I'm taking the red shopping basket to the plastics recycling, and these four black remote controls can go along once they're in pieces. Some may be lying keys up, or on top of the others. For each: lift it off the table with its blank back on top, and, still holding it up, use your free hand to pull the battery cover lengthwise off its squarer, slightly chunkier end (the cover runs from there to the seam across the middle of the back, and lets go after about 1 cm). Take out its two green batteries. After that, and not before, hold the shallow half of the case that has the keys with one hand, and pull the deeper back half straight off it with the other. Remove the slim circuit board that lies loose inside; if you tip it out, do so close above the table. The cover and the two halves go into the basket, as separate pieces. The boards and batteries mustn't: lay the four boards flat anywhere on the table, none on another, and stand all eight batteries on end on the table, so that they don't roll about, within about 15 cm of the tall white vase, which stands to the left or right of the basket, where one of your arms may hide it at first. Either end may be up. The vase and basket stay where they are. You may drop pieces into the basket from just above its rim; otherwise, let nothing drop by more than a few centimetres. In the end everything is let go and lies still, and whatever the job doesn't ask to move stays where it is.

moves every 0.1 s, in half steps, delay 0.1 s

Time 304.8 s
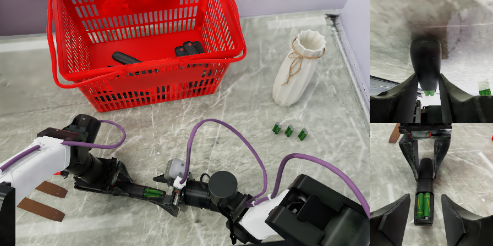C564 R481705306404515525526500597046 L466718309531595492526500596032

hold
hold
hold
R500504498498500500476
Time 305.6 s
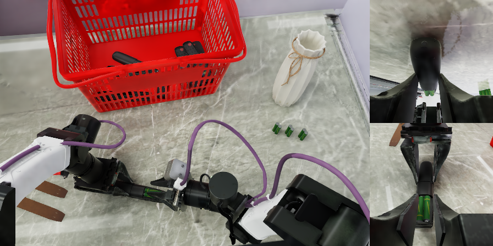C564 R480704306404512525525498597022 L466718309531595492526500596032

R504540496
R506530498
R508526498
R508524498
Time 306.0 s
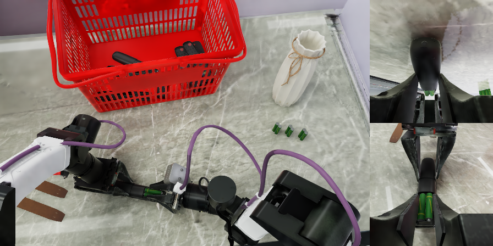C564 R480708305404511525525498597022 L466718309531595492526500596032

R508524498494502498500
R508524498492502498500
R508524496492502496500
R510524499492502496500
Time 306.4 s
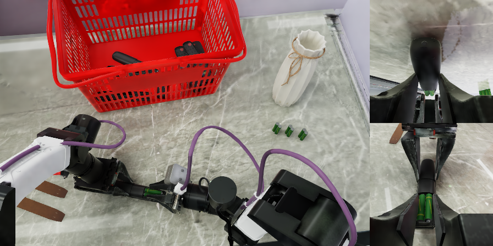C564 R480708305404510525525497597022 L466718309531595492526500596032

R510524499492502496500
R510524499492502496500
R508520498494502496500
R506510500
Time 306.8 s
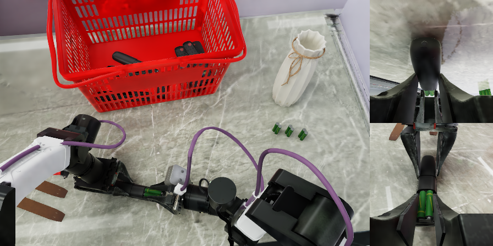C564 R480710305404512525525498597022 L466718309531595492526500596032

R504506500
R504506500
R504506500
R502506498
R502506498
R502506498
R502506500
R502504500
R500504500
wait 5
R500502500498500500478
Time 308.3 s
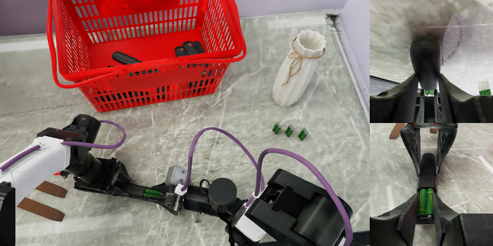C564 R481710304404512525525499597022 L466718309531595491526500596032

R500502500498500500478
R500502500498500500481
R500502498498500500481
R500502498498500500481
R500500500
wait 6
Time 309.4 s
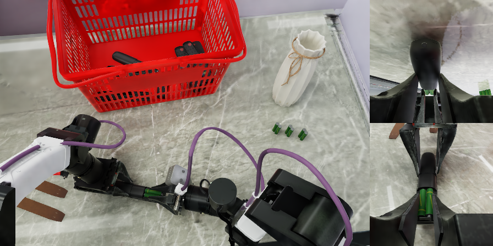C564 R481710304404512525525500597019 L466718309531595491526500596032

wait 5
R498488500 L500502502
R496474502 L500504502
R496462502 L500508502
R494452502 L500510502
R490442503 L498514502
R488432503508498506490 L496518502
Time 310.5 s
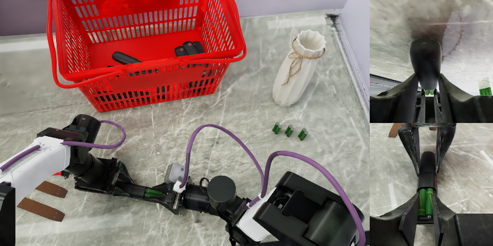C564 R481709304405517525526502597019 L467717308533594491527500596032

R486436505510498509490 L494518504502498506490
R484438505511498511490 L492520504502498508490
R482442505513498513490 L490522503502498508490
R482442507513498515490 L488522505502498508490
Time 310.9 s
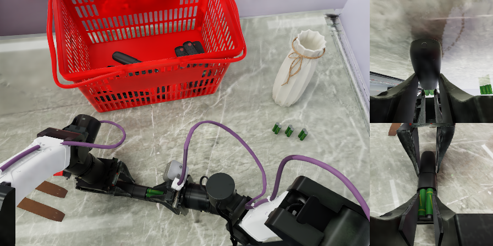C564 R482708304405520526527504596019 L468717308535593490527500596032

R483442509513498515490 L488522505502498508490
R483442509515498515490 L488520503502498508490
R484442507513498515490 L488520503502498508490
R484446505513496515490 L488518501500498508490
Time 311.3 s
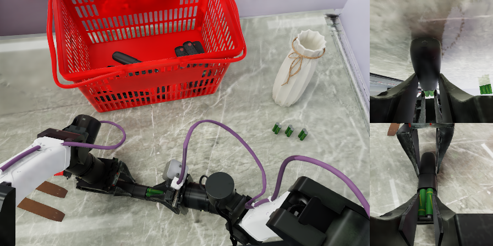C564 R482708304406521526527504596019 L468717309535593491527499596032

R484448505513496517490 L488518499499498510490
R484450505513496517490 L488518501499498510490
R484446505513496517490 L486518501499498510490
R484444505513496515490 L486520501499498510490
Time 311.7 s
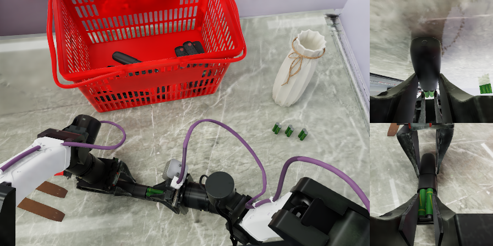C564 R482707305406521526528504596019 L468717309535593491527499596032

R484442505513496515490 L486520501499498510490
R496484500 L494516494496500504490
R506536494491500489490 L499510486492500500490
R510558493487502483490 L501508484492502500490
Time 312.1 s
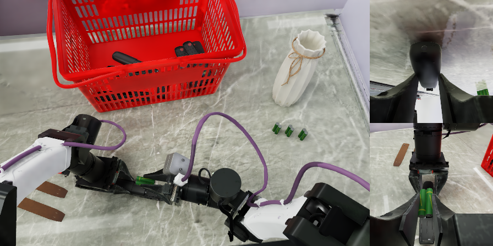C564 R478691306403504525525496597019 L466719311531595495526497597032

R510560495485502481490 L501506484492502500490
R510560495485504481490 L501504484492502500490
R510560495485504481490 L499504486494502500490
R510566495485504481490 L499502486494502498490
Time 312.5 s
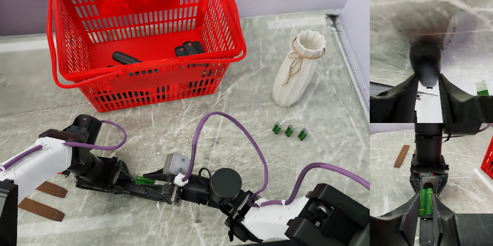C564 R478690306403503525525495597019 L466720311531595494526497597032

R510570495485504479490 L499500486
R510572495485504479490 L501500486
R510568495485502481490 L499502488
R510562495487502483490 L501502490
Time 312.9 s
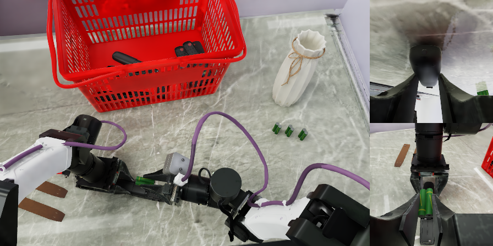C564 R478691306403504525525496597019 L466720311531595494526498597032

R510554497489502485490 L501502490
R508542496493502490490 L499502490
R506526496496502494490 L501502490
R504512496 L499502490
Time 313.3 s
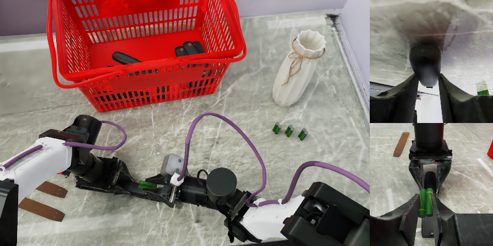C564 R479697306404511525525500597019 L466720311531595494526498597032

R504504496 L498502492
L498502492
R500496500 L498502492
R500494500 L500502492
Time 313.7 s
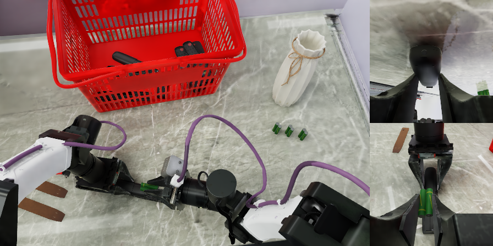C564 R479699305404513526526500597018 L466720310531595494526498597032

R498492502 L500502492
R498494502 L498502492
R498494502 L498502492
R498494502 L498502492
R498494500 L498502492
R498494500 L498502492
R500494500 L498502494
R500496500 L498502494
L498502494
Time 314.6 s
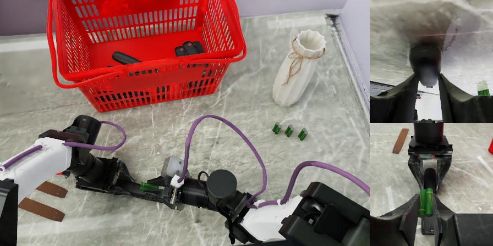C564 R479698305404512526526499597018 L466720310532595494526498597032

L498502494
R512476497500500500505 L498502494
R526454494 L498502494
R562448508507506478500 L498502494
R591448525518514459500 L498502494
